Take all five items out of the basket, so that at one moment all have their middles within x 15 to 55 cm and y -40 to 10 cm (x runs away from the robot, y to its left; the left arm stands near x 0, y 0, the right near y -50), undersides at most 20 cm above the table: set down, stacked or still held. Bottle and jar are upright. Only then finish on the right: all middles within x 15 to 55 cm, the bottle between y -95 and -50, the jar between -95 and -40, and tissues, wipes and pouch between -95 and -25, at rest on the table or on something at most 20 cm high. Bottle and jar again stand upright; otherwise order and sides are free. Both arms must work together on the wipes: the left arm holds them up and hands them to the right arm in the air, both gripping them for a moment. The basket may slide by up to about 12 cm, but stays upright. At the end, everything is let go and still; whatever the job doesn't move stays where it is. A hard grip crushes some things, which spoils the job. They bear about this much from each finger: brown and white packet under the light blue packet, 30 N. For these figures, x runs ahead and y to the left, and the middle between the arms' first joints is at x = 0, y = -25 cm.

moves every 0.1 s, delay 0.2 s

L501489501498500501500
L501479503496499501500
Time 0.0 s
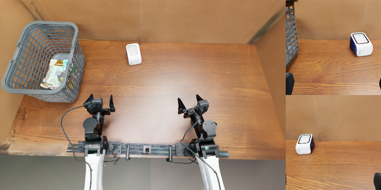C569 R558685322476505597597511523099 L446687324502507600600501498098

L498454507494498502500
L493430509494497503500
L483423514493496504494
L477425518493497505494
L468433521493499505488
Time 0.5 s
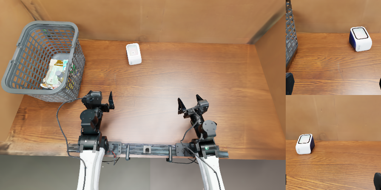C569 R558685322476505597597511523099 L447681325502521598600502498098

L466439523492502504491
L468450522494505504487
L473457521496507503491
L475464518497507503500
L473467518498507504492
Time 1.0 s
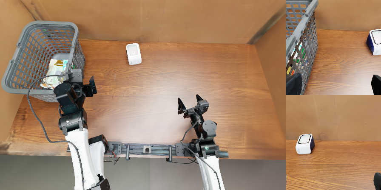C569 R558685322476505597597511523099 L430659335492541591600504506077

L471469518498506504492
L469471517498505504500
L467476517497505504493
L465479517497505504493
L464481517497505504500
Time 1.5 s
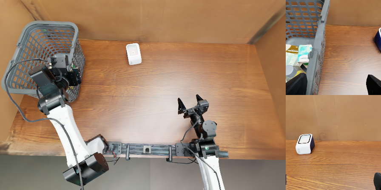C569 R558685322476505597597511523099 L416654344495552585600503504066

L462484517497504504500
L461486516496504504500
L461489515496504503500
L461495512494504503500
L462501509493504503500
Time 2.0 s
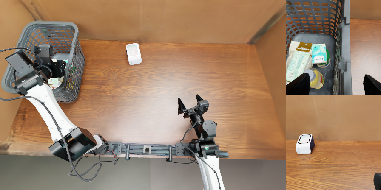C569 R558685322476505597597511523099 L400653351498563578600501502062

L462505507492504503500
L469513501491503503500
L476521495491503503500
L482523491490502503500
L486514493493502503500
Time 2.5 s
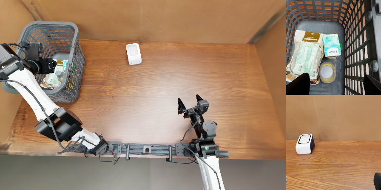C569 R558685322476505597597511523099 L387661353502575566600498499062

L489512496496501504500
L492510498498501504500
L495512497499500503500
L496513496498500503500
L497509496
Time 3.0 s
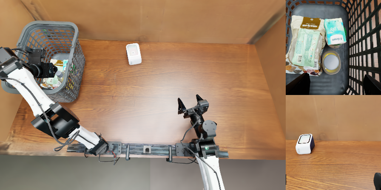C569 R558685322476505597597511523099 L384670351504581559600497498062

L497503497500500503500
L498500497501500503500
L498498498501501504500
L498499498501501504500
L498497498501501504500
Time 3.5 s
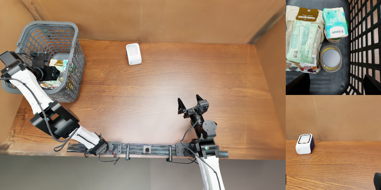C569 R558685322476505597597511523099 L384677350505583555600495498062

L498494498502500504500
L498492499502500504500
L498490499503500504500
L498488500503500504500
L499488500503500504500
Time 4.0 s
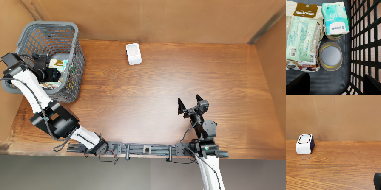C569 R558685322476505597597511523099 L384679349505584554600495498062

L498488500503500504500
L499489499503500503500
L499493499
L499497500
hold
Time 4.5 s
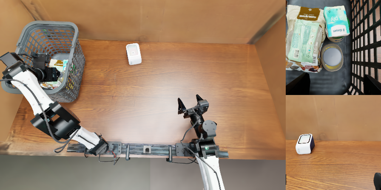C569 R558685322476505597597511523099 L384677349503583556600498498062

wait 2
L497503505
L496505510
L496516514
L497526518
L499529513497500497500
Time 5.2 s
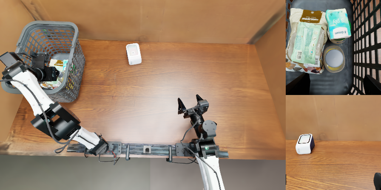C569 R558685322476505597597511523099 L383676350501582557600500498062

L504535510495500495500
L503534509496499496500
L503533509496499496500
L504531507495499495500
L503528506496499495500
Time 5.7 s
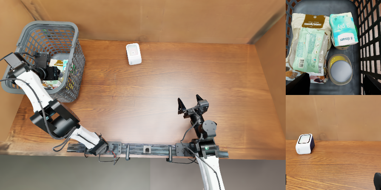C569 R558685322476505597597511523099 L381682355499581559600503497062

L503526506496499496500
L504525505496499496500
L505525505496499496500
L504525505496499496500
L504524505496499495500
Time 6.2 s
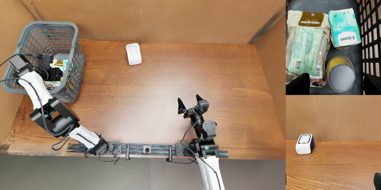C569 R558685322476505597597511523099 L381687356500581559600503497062

L504522504496499495500
L504519504497498496500
L504517503497499496494
L505515503497499496494
L505514503497499496488
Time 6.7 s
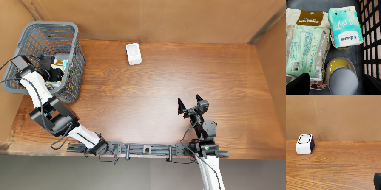C569 R558685322476505597597511523099 L381689357500581558600502497060

L505514503497499496488
L504513502497499496488
L502510500497499498488
L501505499498499499488
L500501499499500500488
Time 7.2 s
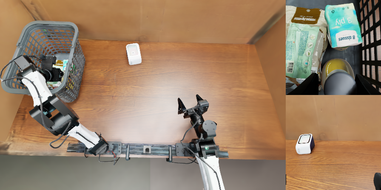C569 R558685322476505597597511523099 L382692358502582557600500497042

L500500499500500500488
L500500499500500500488
L500500499500500500494
L500501499500500500494
L500500499500500500494
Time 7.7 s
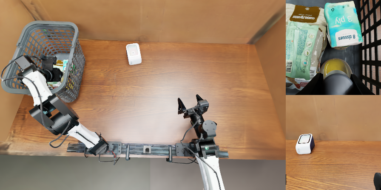C569 R558685322476505597597511523099 L382693358502583556600499498031

L500500499500500500504
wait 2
L500489499
L500479499500500499500
L498456497501500498500
L494436500504499499500
L489418503509498503500
L489412501512498504500
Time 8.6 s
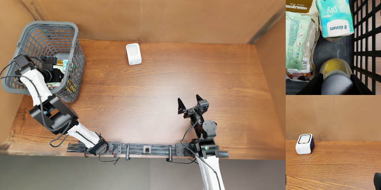C569 R558685322476505597597511523099 L385690354507587550600493498031

L494416498513498504500
L498420497514498504500
L503421496515497507500
L506421495516496510500
L512421493518496514500
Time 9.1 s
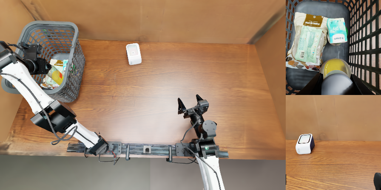C569 R558685322476505597597511523099 L383664352503584554600495502031

L519417489519495518500
L517430490516496516500
L523435489515497517500
L524444491514497517500
L537447493515496521500
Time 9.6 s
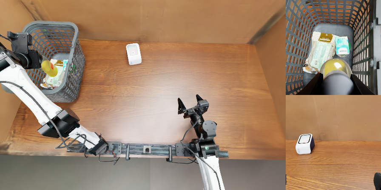C569 R558685322476505597597511523099 L386640349488573567599509508031

L550446491516496523500
L554454490513496520500
L547464489511496516500
L537475492509495513500
L533485496506495510500
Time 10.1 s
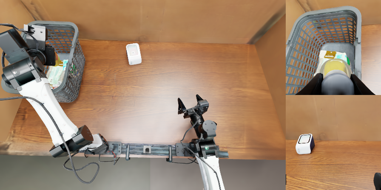C569 R558685322476505597597511523099 L404627349475557578595530509031

L533487497505495508500
L533485497506496508500
L531484497507496506500
L531486497507496505500
L529488498507496504500
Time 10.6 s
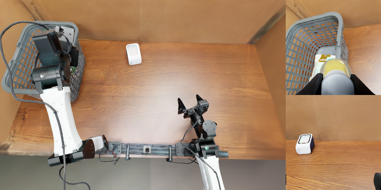C569 R558685322476505597597511523099 L423629351472555579592539505031

L529490499507497502500
L528491500506497501500
L528491500506497500500
L528494503505497499500
L528501505503497498500
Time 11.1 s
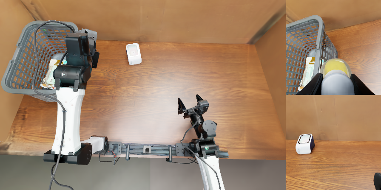C569 R558685322476505597597511523099 L440634353474556579591542500031

L528505508502498498500
L529507508501498498500
L529507508501499497500
L528506508501499497500
L528507508500499496500
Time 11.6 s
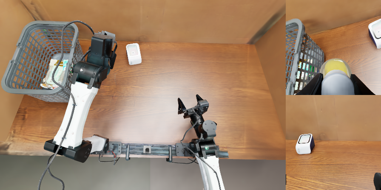C569 R558685322476505597597511523099 L456640356479559578591540495031

L529508509500499496500
L530507510500500496500
L530504510501500495500
L531502511502500495500
L531500512502501494500
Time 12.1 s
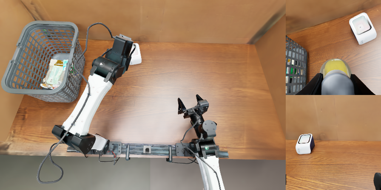C569 R558685322476505597597511523099 L470649359484565574592537488031

L532499513503501493500
L534497514503501492500
L536496514504502491500
L537496516503502490500
L537498516503503490500
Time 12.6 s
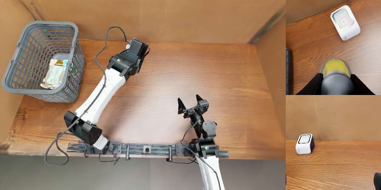C569 R558685322476505597597511523099 L484662361489572568593533481031

L537498516503503490500
L538499515502503490500
L539499516502503490500
L540499517502503490500
L539501517502503490500
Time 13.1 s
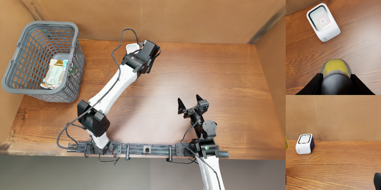C569 R558685322476505597597511523099 L498672365497578563593525474031

L539501517502503490500
L539501517502503490500
L539502517501503490500
L540504517501504489500
L539504517501504489500
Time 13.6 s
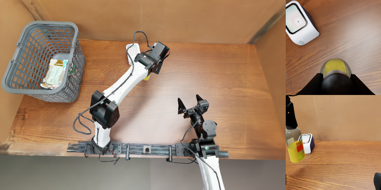C569 R558685322476505597597511523099 L512683369504582557593517469031

L538505516501504490500
L536503515502503490500
L529496513503502491500
L524493511503502492500
L521490512504501492500
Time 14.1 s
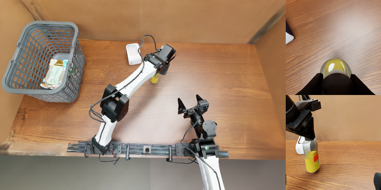C569 R558685322476505597597511523099 L523695372511585551593509464031

L521489513505501492500
L519490511505501493500
L517488510504501494500
L515491508504501495500
L514494507503501495500
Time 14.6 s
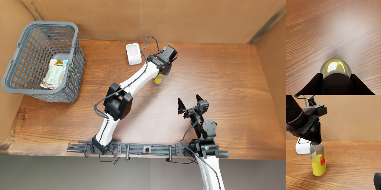C569 R558685322476505597597511523099 L528699373515585550593505463031

L513497506503501495500
L512499505502501496500
L511501504501501497500
L509503503
L509503503
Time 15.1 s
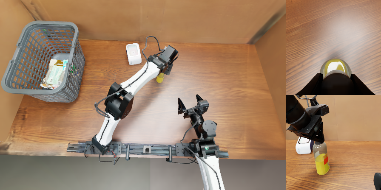C569 R558685322476505597597511523099 L530699375518584552593504463031

L509503502
L508503502500501498526
L508503502500501498526
L508502501500501498515
L507499502
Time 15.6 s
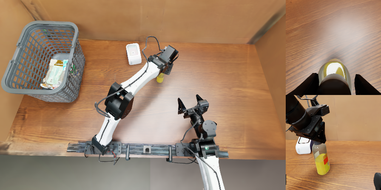C569 R558685322476505597597511523099 L530700375518584552593503462049

L506497501
L504496502
L502496502
L502495503
L501495502
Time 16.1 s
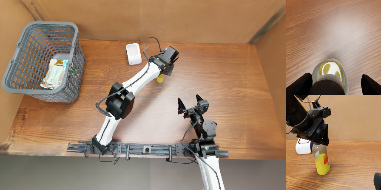C569 R558685322476505597597511523099 L532701375519584551592502462056

L501496502
L500497501
L500498501
L500498501
hold
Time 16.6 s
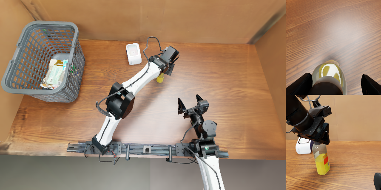C569 R558685322476505597597511523099 L532700375520583551592502462056

hold
hold
hold
L498491496
L496480493
L490465481501499499500
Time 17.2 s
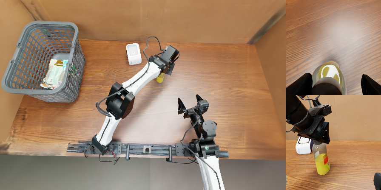C569 R558685322476505597597511523099 L532700375520583552592501462056

L485450471503499498500
L479447463504498497500
L475449461505497496500
L472463463503496497500
L469475465502496498500
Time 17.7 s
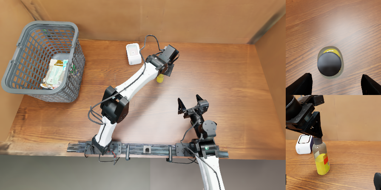C569 R558685322476505597597511523099 L529691369520584551592501462056

L468480466502496499500
L467480466503496499500
L466477468504495498500
L463477470504495498500
L462479471504495498500
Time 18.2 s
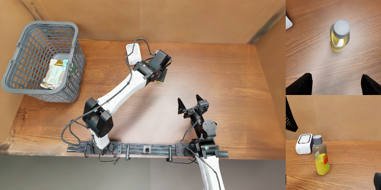C569 R558685322476505597597511523099 L517680354522582553594498465056

L459482474503495499506
L454484477502495499506
L452486479502495500500
L452488480501496500500
L454489481501497500500
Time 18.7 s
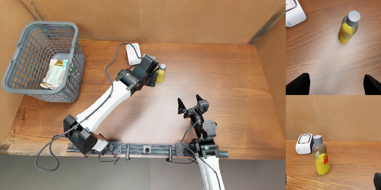C569 R558685322476505597597511523099 L504671345522579557595495470062

L454491482501498500500
L454492484501499500506
L455493486501500501506
L456494487500501501500
L457495488500501501500
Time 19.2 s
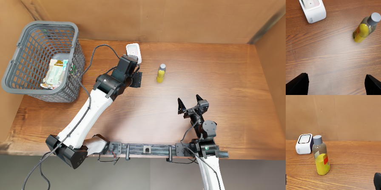C569 R558685322476505597597511523099 L486665341520576561597492477066

L457496490
L459496490500502501500
L461496492501503501505
L462493493502503500505
L462491494502504500500
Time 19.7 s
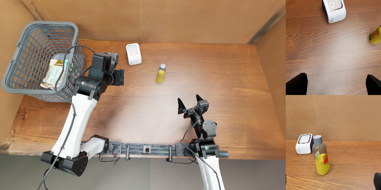C569 R558685322476505597597511523099 L466661341516576563598492484068

L463489495502504500500
L464485498504504500500
L465486501504505500500
L466490502502505500506
L466491504502505501506
